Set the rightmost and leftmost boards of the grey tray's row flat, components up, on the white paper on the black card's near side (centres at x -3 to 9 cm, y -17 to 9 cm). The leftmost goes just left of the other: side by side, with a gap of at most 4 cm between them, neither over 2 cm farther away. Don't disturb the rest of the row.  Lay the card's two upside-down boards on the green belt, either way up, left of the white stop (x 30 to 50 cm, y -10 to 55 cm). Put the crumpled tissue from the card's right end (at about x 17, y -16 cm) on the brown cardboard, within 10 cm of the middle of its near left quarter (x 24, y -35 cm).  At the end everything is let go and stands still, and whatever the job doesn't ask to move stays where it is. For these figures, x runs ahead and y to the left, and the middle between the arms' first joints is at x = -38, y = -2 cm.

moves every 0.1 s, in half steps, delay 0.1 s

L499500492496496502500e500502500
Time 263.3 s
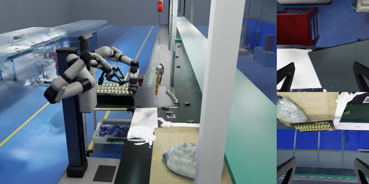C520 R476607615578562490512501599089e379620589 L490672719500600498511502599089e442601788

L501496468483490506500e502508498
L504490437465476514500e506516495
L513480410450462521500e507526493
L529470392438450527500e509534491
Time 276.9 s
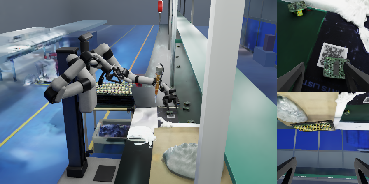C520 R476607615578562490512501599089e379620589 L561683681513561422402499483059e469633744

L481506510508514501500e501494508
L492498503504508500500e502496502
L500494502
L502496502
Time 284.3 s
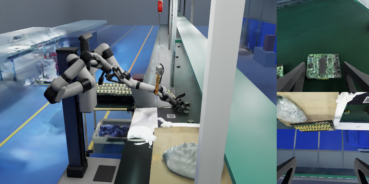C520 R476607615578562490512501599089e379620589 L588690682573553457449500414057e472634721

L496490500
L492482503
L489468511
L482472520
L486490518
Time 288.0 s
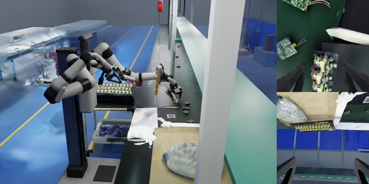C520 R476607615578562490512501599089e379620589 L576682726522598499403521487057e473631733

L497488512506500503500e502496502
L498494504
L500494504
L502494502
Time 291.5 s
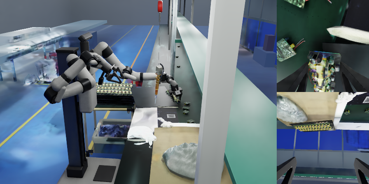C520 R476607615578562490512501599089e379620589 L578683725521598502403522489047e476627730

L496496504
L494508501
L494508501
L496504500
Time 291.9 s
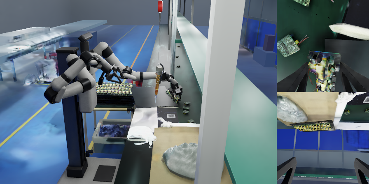C520 R476607615578562490512501599089e379620589 L578682725522598502403522489047e476627731

L496504500
L496504502
hold
hold
hold
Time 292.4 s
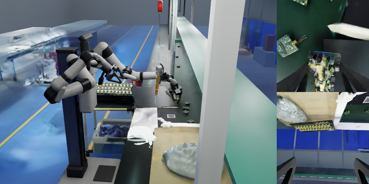C520 R476607615578562490512501599089e379620589 L578683725521598502403521488047e475627732

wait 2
L502496502e502498500
L503490510502500498500e499500508
L508478517505502491500e494508521
L507470527509502487500e487514533
L503466528510504485500e482518542
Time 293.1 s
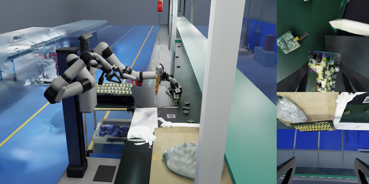C520 R476607615578562490512501599089e379620589 L578680727524597504404524490047e474628734

L495470525512506485500e477520549
L484472516513510487500e472520555
L470478501513514487500e466520560
L454486485511518489500e460518564
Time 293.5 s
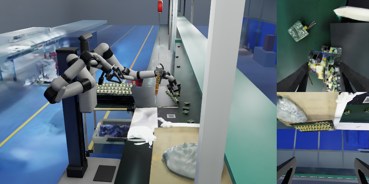C520 R476607615578562490512501599089e379620589 L576672729536593510407536499047e469632745

L437500470510522495500e457514567
L419514460506526499500e454510565
L402522452504526502500e451506565
L386530446501526506500e450502563
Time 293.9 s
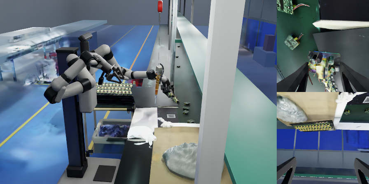C520 R476607615578562490512501599089e379620589 L560674719540591507409538517047e460634758

L373536443499528512500e452496559
L366534450498526516500e453492553
L365530456496524517500e457488549
L369524459494520517500e460486542
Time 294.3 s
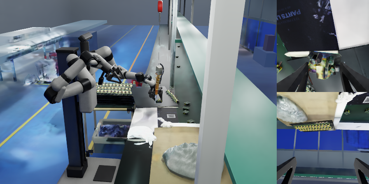C520 R476607615578562490512501599089e379620589 L533680707531595498411530534047e451634768

L382520466494516517500e468486536
L403512476495514515500e475488527
L430506483497510510500e482490520
L459502492499506506500e489494511
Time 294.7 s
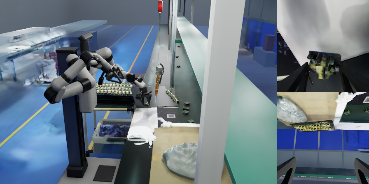C520 R476607615578562490512501599089e379620589 L514683701521598492412522541047e446632774

L484500498e494498505
hold
hold
L502496498
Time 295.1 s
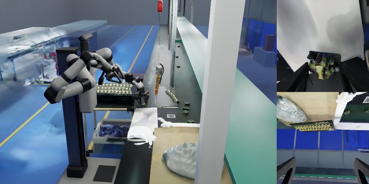C520 R476607615578562490512501599089e379620589 L510684701518598491412520543047e446632773

L502496498
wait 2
L502504478500490500500
L503510455500480500500
L504514437498476498500e545516445
L512508438498476496500e553502444
L521502450499486494500
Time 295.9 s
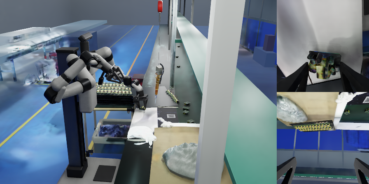C520 R476607615578562490512501599089e379620589 L508689692516599494406517529047e450635767

L522504456499496494500
L509510471
L500514482e519488488
L505508493e518480496
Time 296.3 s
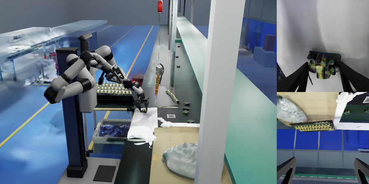C520 R476607615578562490512501599089e379620589 L510690686518598494406519527047e454636761

L510502497
L512498501
L506500499
L506500497500500496514
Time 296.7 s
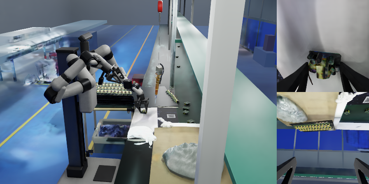C520 R476607615578562490512501599089e379620589 L510691685518598494406519527047e456634761

L506500497500500496514e508488499
L506500499500498498510e510488499
hold
hold
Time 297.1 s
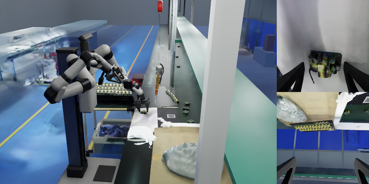C520 R476607615578562490512501599089e379620589 L510691685519598494406520527059e457633761

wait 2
L500488500
L500474498
L497464512
L494458523
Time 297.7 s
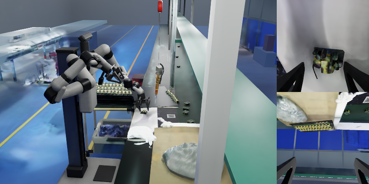C520 R476607615578562490512501599089e379620589 L511687685520598494406521526059e457630762

L494472537e502454534
L496484535e501458530
L499488530
L494494521
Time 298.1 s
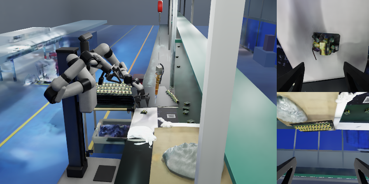C520 R476607615578562490512501599089e379620589 L510683691520598494406520526059e458625766

L496496517
L497496514
L497496512e499478512
L495498511e499476512
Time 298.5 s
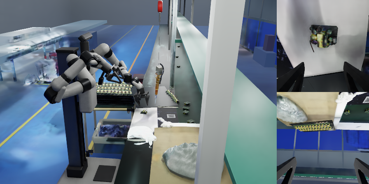C520 R476607615578562490512501599089e379620589 L510682693519598495405520526059e457623768

L499494514
L499496514
L497498508
hold
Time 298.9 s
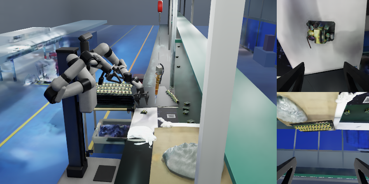C520 R476607615578562490512501599089e379620589 L510682696519598495405520526059e456620770

hold
hold
L508498503500502498500e498500502
L539496512503500492500e502502500
L582492530507496485500e508504495
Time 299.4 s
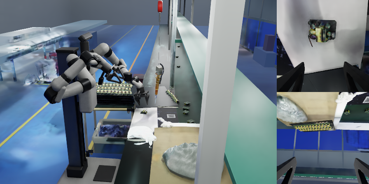C520 R476607615578562490512501599089e379620589 L511681696521598495406521527059e457620770

L622486552510492479500e511508491
L650474567511490475500e513510489
L658468590513488474500e514514484
L659466616516484478500e514516484
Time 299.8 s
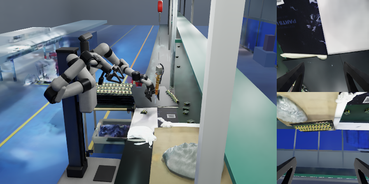C520 R476607615578562490512501599089e379620589 L541675710537593504409535523059e459621768

L650466643516480482500e514516482
L628472664515476488500e514514482
L599484679514474495500e512514483
L567500684510474501500e510516483
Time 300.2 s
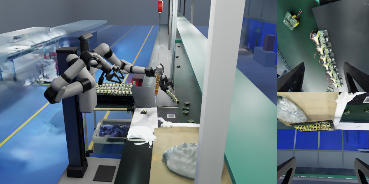C520 R476607615578562490512501599089e379620589 L569666744545587521411543512059e462623766

L535518679505476508500e508516485
L505538664501478514500e507516485
L483552645498478516500e507514485
L468562616494482517500e505514487
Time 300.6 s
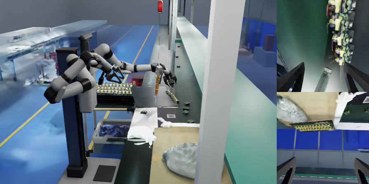C520 R476607615578562490512501599089e379620589 L573670780535589529407538497059e463625764

L465560584492488515500e503512490
L466552558493492513500e501510492
L477536529495494509500e501508494
L491518507e501504494
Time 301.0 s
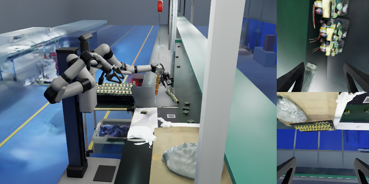C520 R476607615578562490512501599089e379620589 L568678793527592527406531489059e464627762

L498508496
L498506498
L498504500
hold
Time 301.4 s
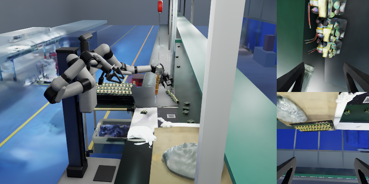C520 R476607615578562490512501599089e379620589 L567679793526593526405530488059e464627762

L498504500
L498504498
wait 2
L502516504
L505530508
